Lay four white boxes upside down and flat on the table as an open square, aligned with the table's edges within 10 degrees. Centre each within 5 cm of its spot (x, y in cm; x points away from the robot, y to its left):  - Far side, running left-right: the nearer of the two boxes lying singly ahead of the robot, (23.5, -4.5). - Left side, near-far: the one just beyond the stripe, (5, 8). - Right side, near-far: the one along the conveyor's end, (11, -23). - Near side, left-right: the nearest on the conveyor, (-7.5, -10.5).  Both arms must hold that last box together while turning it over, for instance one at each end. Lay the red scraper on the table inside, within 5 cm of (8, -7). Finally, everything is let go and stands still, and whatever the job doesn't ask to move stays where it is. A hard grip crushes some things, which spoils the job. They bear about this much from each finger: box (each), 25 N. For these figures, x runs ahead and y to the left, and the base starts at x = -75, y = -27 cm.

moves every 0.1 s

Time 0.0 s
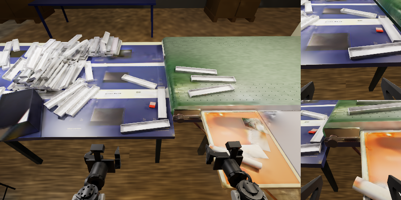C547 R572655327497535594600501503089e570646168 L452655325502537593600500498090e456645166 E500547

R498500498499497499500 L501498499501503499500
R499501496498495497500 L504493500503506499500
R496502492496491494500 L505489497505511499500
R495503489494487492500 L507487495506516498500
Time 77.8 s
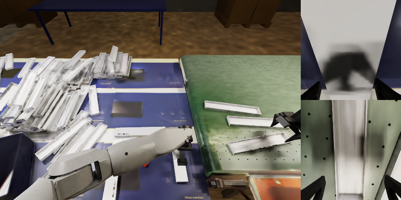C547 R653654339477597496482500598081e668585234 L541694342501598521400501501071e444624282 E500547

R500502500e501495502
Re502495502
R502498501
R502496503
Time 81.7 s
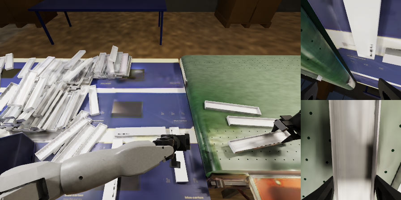C547 R652656336478597494481502598054e668584233 L538663338542571557409536522081e413620271 E500547

R473472501499500501500 L486481496514503488500
R471473502499500502500 L487481495514503488500
R469473503 L487481494514503488500
R469473502500500502500 L487481495514503488500
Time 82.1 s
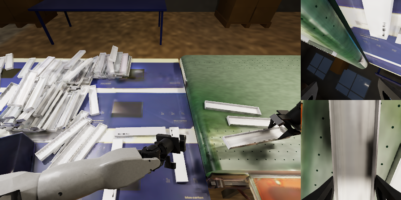C547 R641647336477597492482504598054e669582234 L535653337557548567419546536081e402617263 E500547

R469473502 L487481496513503488500
R470473502500501501500e501492507 L487481496513503488500e482499477
R469473502500501501500e501492508 L488480496514503488500e485500478
R469471503500500502500 L488482495514503488500
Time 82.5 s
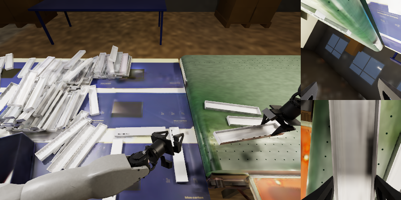C547 R629639335475596491483505598054e669580236 L531643335568521570431551551081e395616255 E500547

R470472502 L489482495513503488500
R470473502500500502500 L488481497513503488500
R467473501 L489481497514503487500
R467474502499500502500 L488480498514502487500
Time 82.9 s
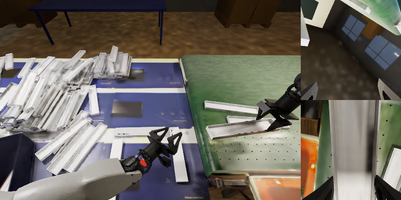C547 R618629335474596489483507598054e668580239 L528634333573493567445552566081e392616251 E500547

R468473502e498493515 L489481497514502488500
R468473503500500502500e498490515 L490480496514503488500
R467469502 L490480497514503488500
R468466504501501501500 L490480498514503488500
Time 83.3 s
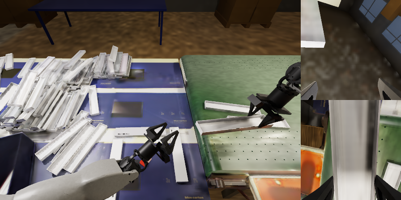C547 R606621335472595487484508598054e667579245 L524624331573465559458545579081e392617248 E500547

R469469503 L491480498514503487500e510515489
R467474502500500502500e495492518 L491479498513503487500e514520486
R467474500e496488518 L494482494512503486500
R468469502500500502500 L495484492512504486500
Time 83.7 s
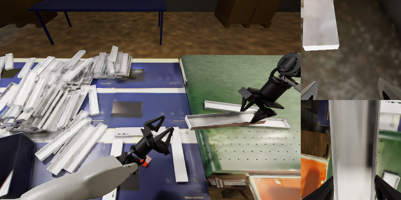C547 R594613334471595486485510598054e664578251 L520614329567441544471534589081e396623245 E500547

R467465504 L494482496513504487500e523523489
R467468503501500502500 L492477499514503487500e528527487
R466474499499500502500e494485521 L492479497513503485500
R468475499e495480521 L496485493512504486500
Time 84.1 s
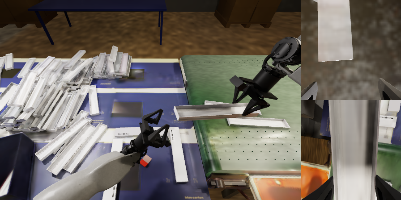C547 R582604335469594485485511598054e661576259 L516605327556421526482518597081e405631243 E500547

R467469501500500502500e493479523 L500483496510503489500e532523492
R465462503501501502500e491481525 L500478502508501491500e533523490
R470465504 L505481502503501494500
R475475502 L514488497500502498500
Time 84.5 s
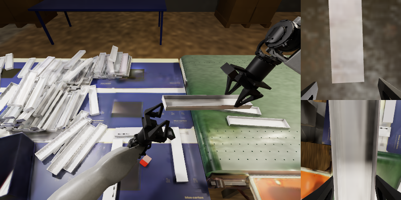C547 R571592336467593487487509599054e659570266 L517597327548414516485511598081e415637241 E500547

R486487499 L508491500e516511492
R493496499e502482503 L503493501e517512489
R498498499e504482500 L501497502
R501493502e504486499 L506504496
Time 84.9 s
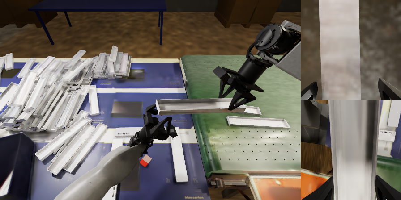C547 R567594334468593483485513598054e658568268 L518594328548414517485511598081e419640239 E500547

R502486504 L502503498
R501492502
R500497500
hold
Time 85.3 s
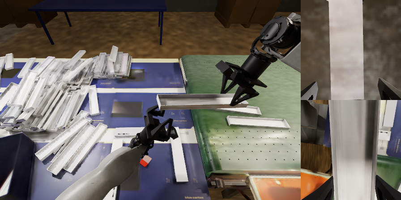C547 R568591335467593485486510598054e658566268 L518594328548414517485511598081e419640239 E500547

hold
L504496500
L507492501501500499500
L511485502e518508500
Re504484498 L514480503501500497500e523510501
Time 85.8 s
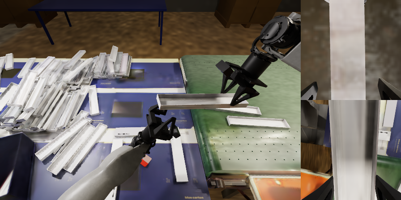C547 R568591335467593485486511598054e659565268 L521591328548414516485509598081e422641239 E500547

Re505480498 L512480503500499497500
R502496502e504481498 L511486501
R501492503 L505491500501500500495
L501494501501500499495e509504497
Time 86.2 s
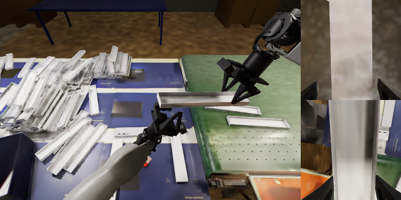C547 R568589336467593487486509599054e660560268 L524586328546413516485510598078e426643240 E500547

R500505498 L500496501500500500492e509504496
R500506498e502490499 L501498501499500499492
Re502491499 L504503497499501500492
R500495502 L502502499500500500492
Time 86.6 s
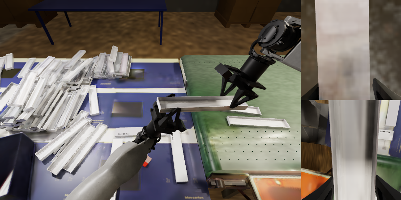C547 R568592335467593485485511598054e660559267 L524585329546413516485510598065e428644240 E500547

R500495502 L500500500500500500492
R500503499 L500499500500500500492
R500504499 L500500500500500500492
L500500500500500500492
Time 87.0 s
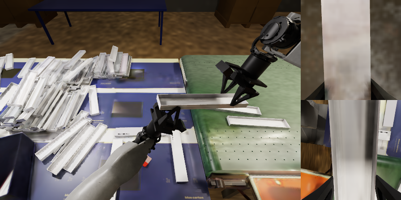C547 R568591335467593485486510598054e660558267 L524585329546413516485510598055e428644240 E500547

L500500500500500500492
L500500500500500500495
L500500500500500500495
R499501499498500502500 L499498500498500501506
